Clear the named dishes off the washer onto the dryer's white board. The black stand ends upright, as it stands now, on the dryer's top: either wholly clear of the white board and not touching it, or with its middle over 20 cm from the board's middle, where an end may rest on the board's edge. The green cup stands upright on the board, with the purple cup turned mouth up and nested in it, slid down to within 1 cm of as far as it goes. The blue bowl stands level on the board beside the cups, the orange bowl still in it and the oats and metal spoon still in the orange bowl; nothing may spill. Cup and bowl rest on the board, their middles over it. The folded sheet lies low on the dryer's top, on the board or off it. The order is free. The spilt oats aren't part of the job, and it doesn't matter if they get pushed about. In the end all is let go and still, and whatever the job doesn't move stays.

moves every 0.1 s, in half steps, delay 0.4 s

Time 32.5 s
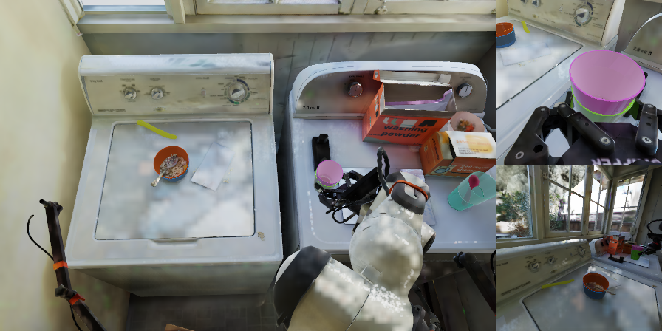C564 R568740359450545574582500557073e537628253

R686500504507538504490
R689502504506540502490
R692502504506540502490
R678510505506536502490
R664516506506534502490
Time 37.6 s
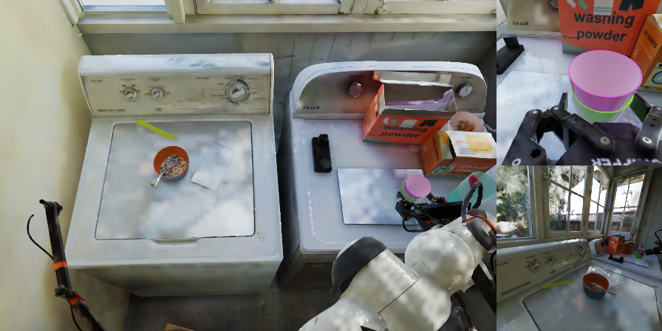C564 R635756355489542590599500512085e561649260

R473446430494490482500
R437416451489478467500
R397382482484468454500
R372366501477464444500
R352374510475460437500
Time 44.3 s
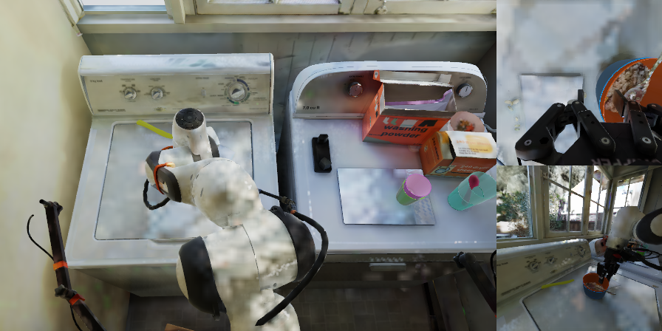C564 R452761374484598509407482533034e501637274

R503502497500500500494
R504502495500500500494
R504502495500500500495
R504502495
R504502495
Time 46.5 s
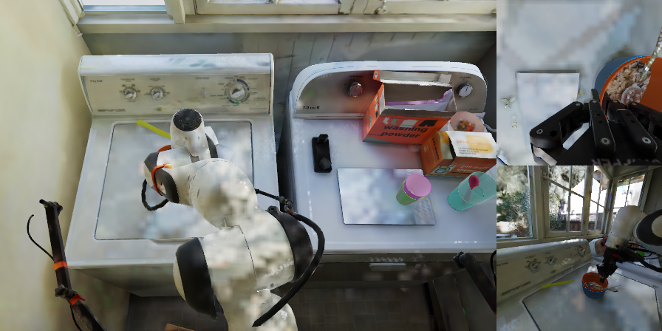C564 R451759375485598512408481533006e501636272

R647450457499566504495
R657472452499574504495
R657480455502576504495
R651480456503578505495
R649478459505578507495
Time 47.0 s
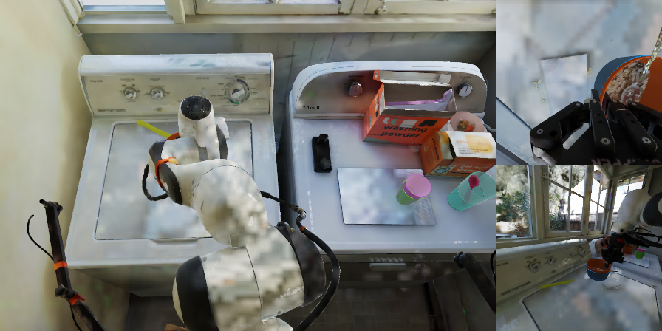C564 R467744375488598515418482555006e504629263

R647476460506578505495
R647474463506576505495
R648474466506576505495
R649476467506576502495
R649476470506576502495
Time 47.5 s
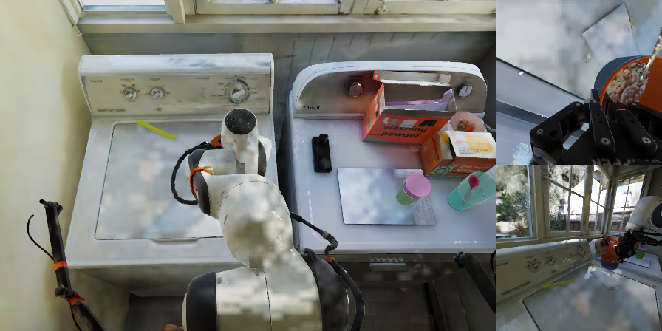C564 R499744369497598520455481587006e508623255

R648478472506576502495
R647478473506576502495
R648480474506576502495
R650480476506576502495
R650480478506576502495
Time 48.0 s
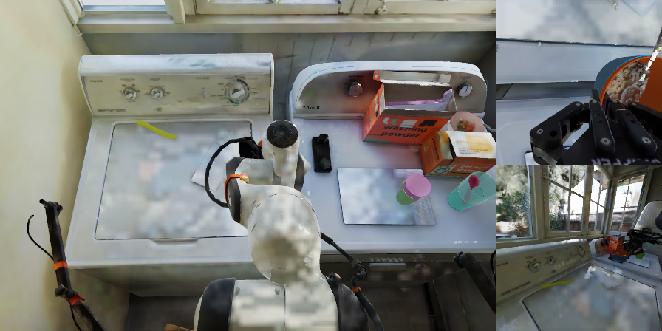C564 R529744364506597521503478598006e513621250

R652480483506576502495
R655482488506576502495
R657486492504576501495
R657492495502576501495
R629514500499562502495
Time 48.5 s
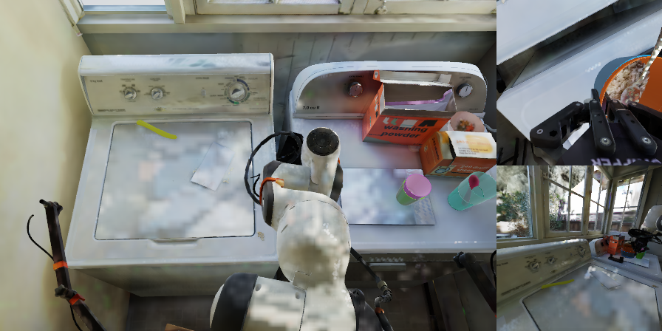C564 R559743357515597519550476583006e518621249

R600532506499548502495
R559556514499530502495
R528570519499516502495
R512570526499508502495
R506564526
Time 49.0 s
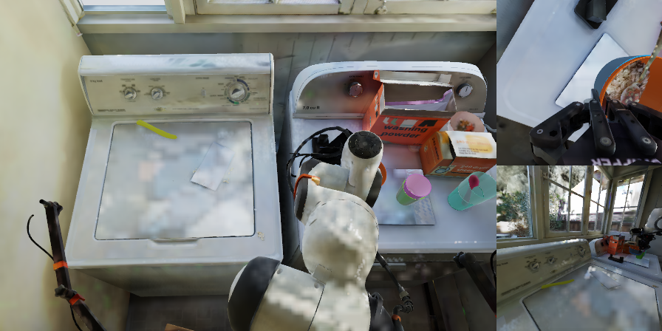C564 R586743352522597514581474553006e522624253

R505550528
R503538527
R502520528
R501506527
R501496527
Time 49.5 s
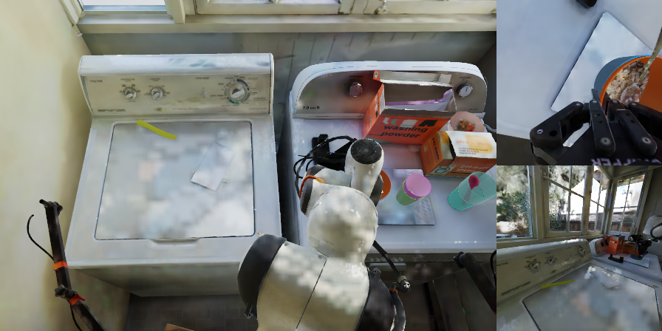C564 R590757351523597509584475548006e524629261

R499490526
R499490526
R499492523
R499494520
R501498511
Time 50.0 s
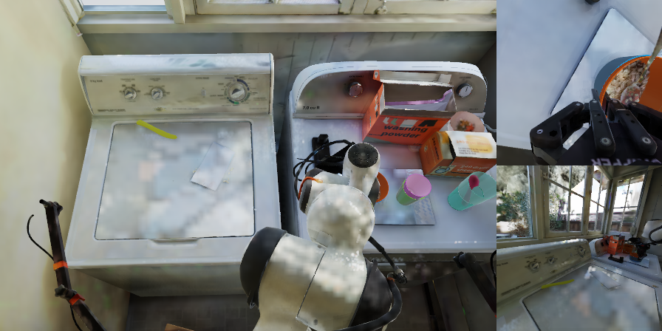C564 R590761352524597509584475548006e525631265

R502502504
R504502498
R501502496
R501500496
R498498496
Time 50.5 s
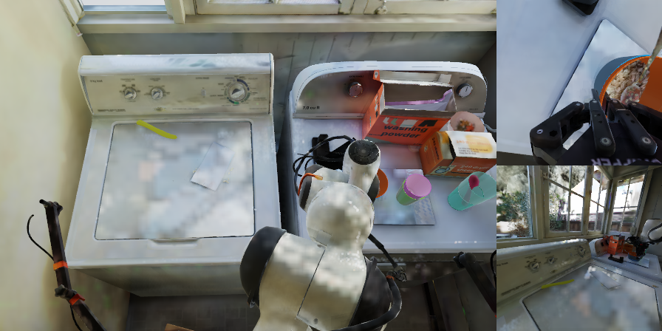C564 R590760355523597512585474546006e525631265

R497498497
R497498497
hold
hold
hold
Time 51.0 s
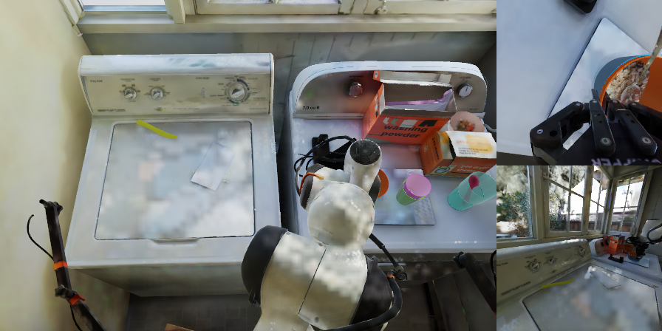C564 R590760355523597511585475547006e526631265

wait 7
R498502499
R498508499
R498510499
R498512499
R498512499500500500535
R498514499500500500535
R498514499500500500533
R498514499500500500524
R498514499500500500515
R498514499500500500506
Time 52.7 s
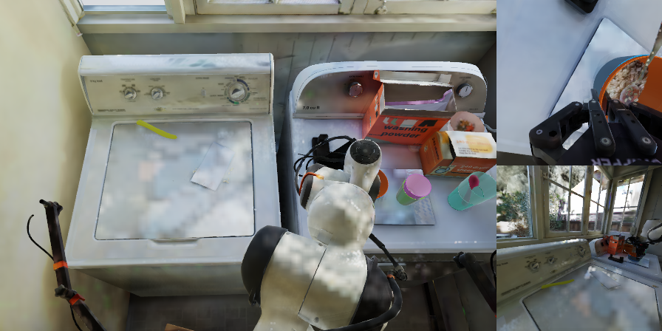C564 R590760355522597511585475547017e526631265

R493488496
R490460494
R479420490
R472384484
R438378484499494502520
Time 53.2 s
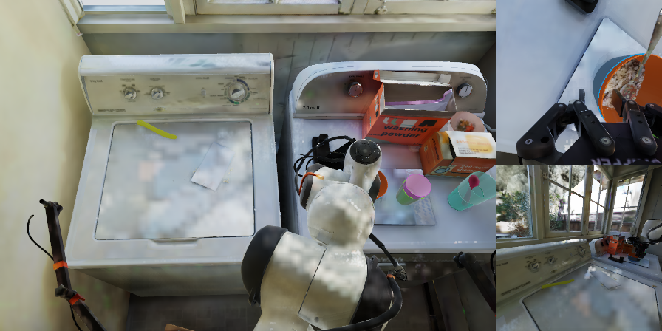C564 R590761355522597511585476547041e525631264

R406386480496488502520
R364424484495480503517
R336456489492476503508
R321480494490474505500
R318492497490474505500
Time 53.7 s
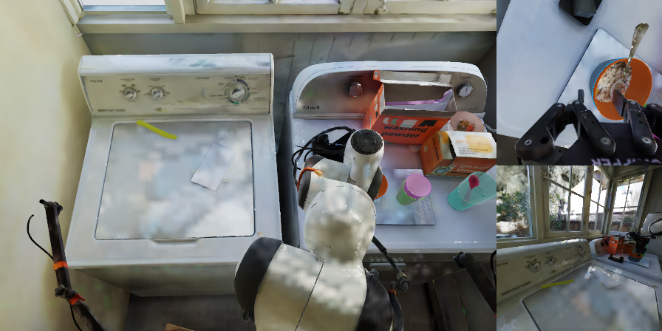C564 R584745356520597512584477549053e522626258

R324492499489472504500
R328490501489474504500
R331488503490474505500
R333486504490474505500
R332486506491474508500
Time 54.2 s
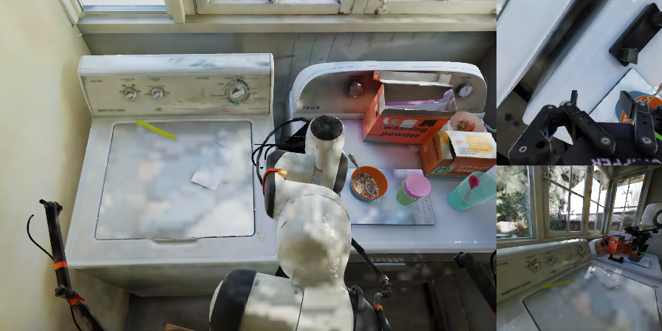C564 R549741358513599510573484566061e515621250

R332484512491474508500
R334486516491474508500
R333488520490472505500
R346504523490474505500
R356518527490476505500
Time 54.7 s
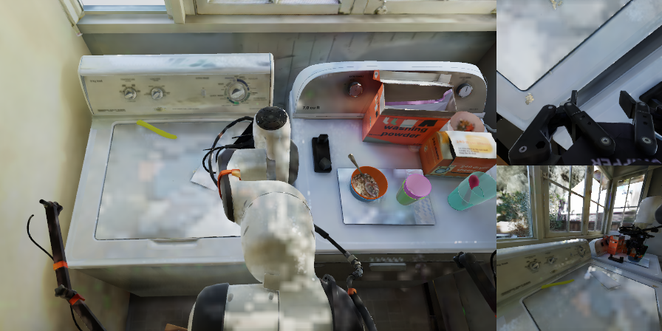C564 R515740359507600506559491580061e509621249

R373534528492482503500
R389544528493486502500
R410546525496490502500
R425546526496494502500
R456530523
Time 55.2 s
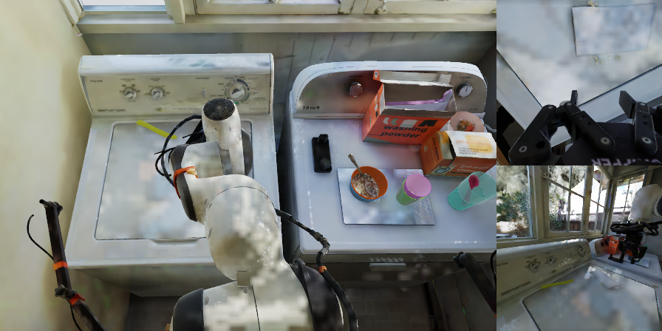C564 R483740360502600502544497590061e504623253

R478516523
R493506520
R500500518
R500500516
R500500516
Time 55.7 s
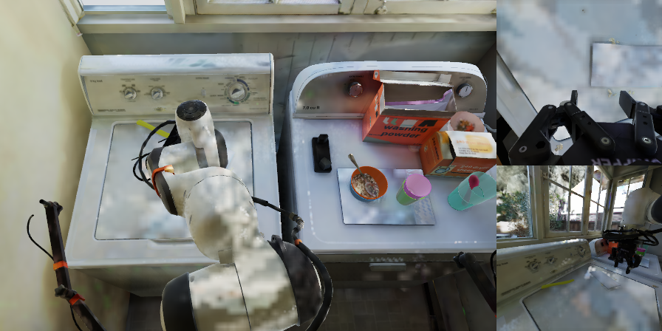C564 R469747362500600499538501593061e500626259

R501502511
R501504508
R502504504
hold
hold
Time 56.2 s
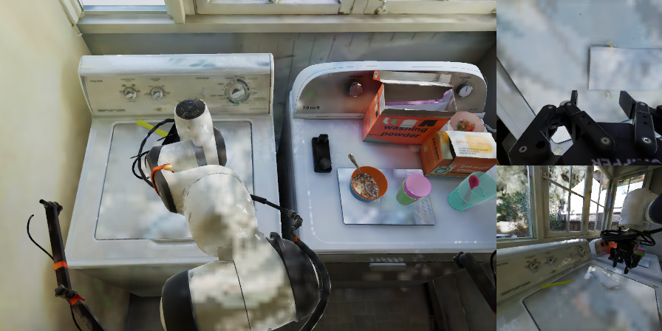C564 R469747363500600499539500592061e499627260

hold
hold
hold
hold
hold
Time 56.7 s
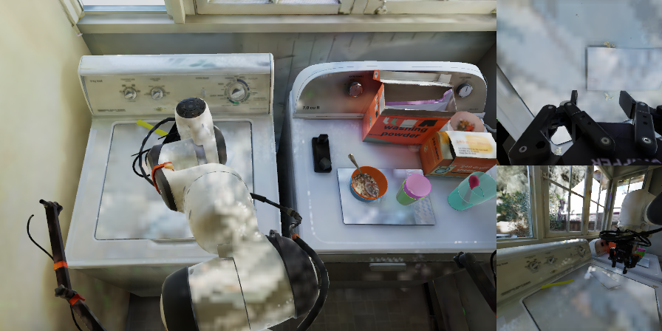C564 R469747364500600499540501592061e499628261

hold
R493524505
R482552508
R477576512
R474592515
R483592514
R490582515
R498562514
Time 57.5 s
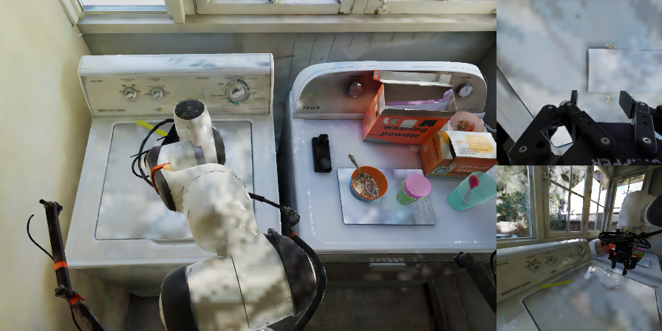C564 R467751364500600499540501592061e498629263

R501544514
R500530513
R499524510
R498524509
R498526509
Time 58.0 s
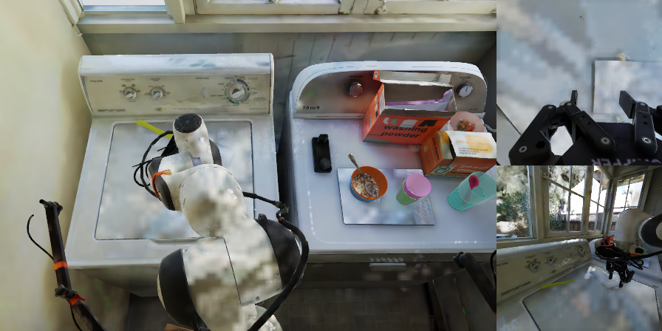C564 R465766364500600498540501592061e495634270

R499522507503498500460
R501514508503498500460
R501508508503498500460
R499510502501498498460
R498512499501498498462
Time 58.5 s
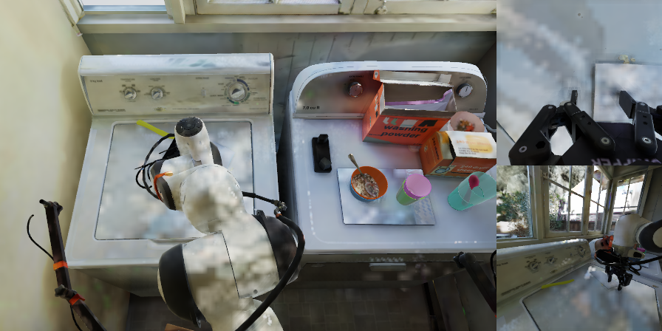C564 R465770365500600498540501592058e495636272

R498514496498498499472
R501516493498498499481
R502516494498498499491
R505516494498500499492
R504516495498500499492
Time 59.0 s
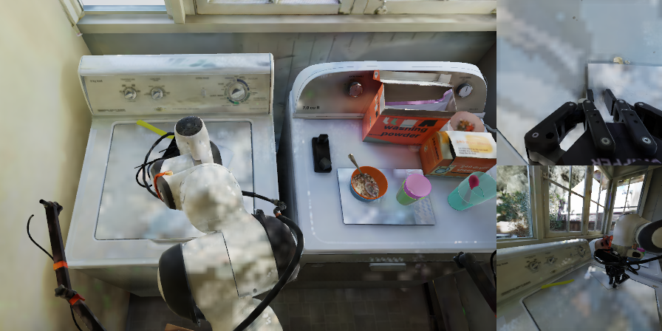C564 R465769366500600500540500592010e495637272

R504516495498500499492
R504516495
R504516495
R504516495
R504516495
R504516495
R504516495
R504516495
R504516495
R504516495
R504516495
R504516495
R504516495
R504492498
R504468501
R515438505498498499492
R525408508
R552374513500492500492
R575350514500486500492
R595338513499484502492
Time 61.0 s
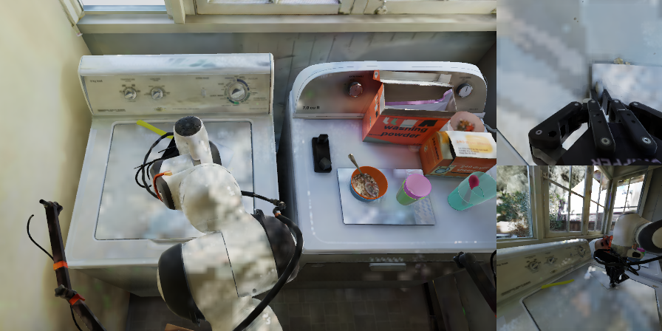C564 R465768367501600500539500592009e495636271

R603336512497482503492
R606342509497480503492
R604350508497480503492
R614370503496480505492
R625388502496478505492
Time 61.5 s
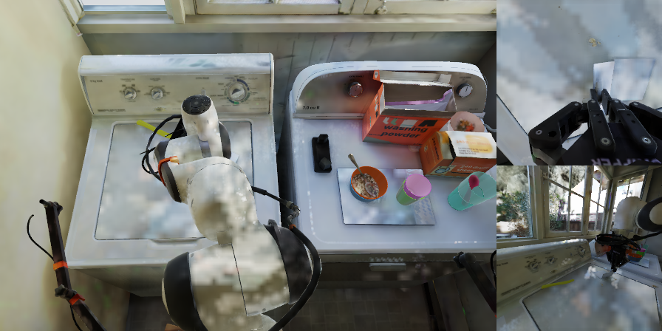C564 R478746372503600501535498594009e500630265

R640422496498478506492
R648448493496478507492
R654474487496478507492
R653488484496478507492
R652494485498478506492
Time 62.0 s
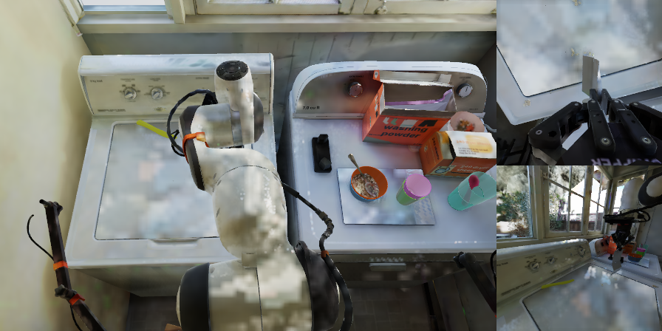C564 R502724375504600501524498597009e507625259

R651498487498478506492
R650502491499480507492
R650504497499480507492
R645508490499480507492
R639512482499480507492
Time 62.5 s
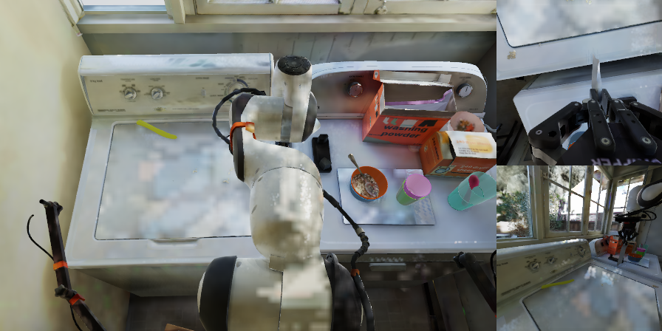C564 R535723373504600500514499599009e514625258

R597520451499484507492
R558524429502488507492
R520528406503490505492
R493530389505492507492
R482528374506494505492
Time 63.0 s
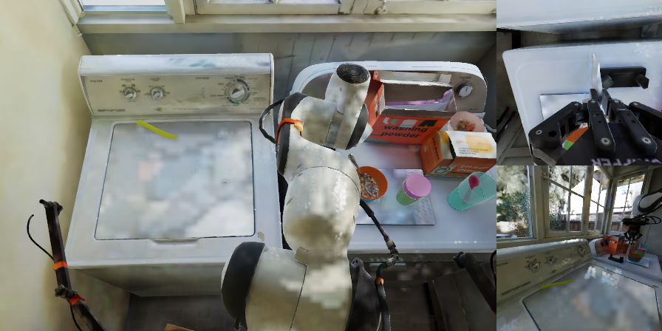C564 R564726368504600499504501600009e520626259

R481526365506494505492
R483536367507494504492
R486548372506494502492
R487564386506496500492
R489578399506496500492
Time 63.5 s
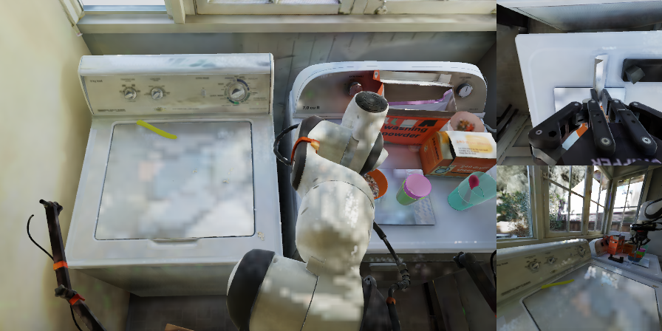C564 R568735352502600497503503600009e521624254

R490584407506494500492
R493588413504494501492
R494576427504494501492
R498568441504496501492
R500556460504496501492
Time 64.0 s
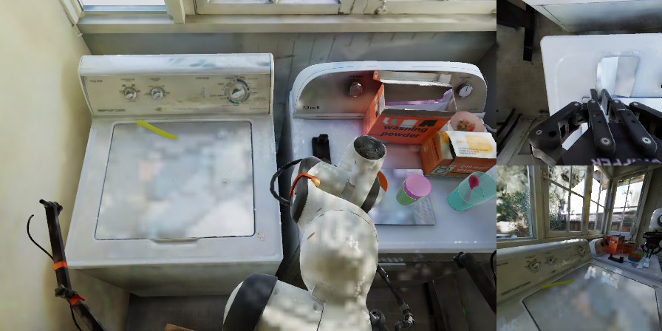C564 R567750333501600498503502600009e520620246

R501548472506496502492
R501542480506498502492
R503540481
R503528487
R502514491
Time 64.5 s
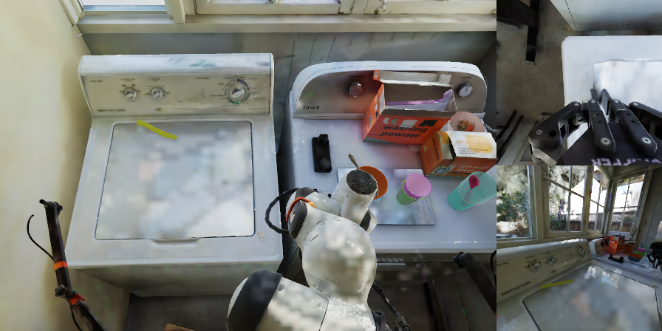C564 R566764322502600498501502600009e521621247

R503504497
hold
R500494500
R500494500
R500496500
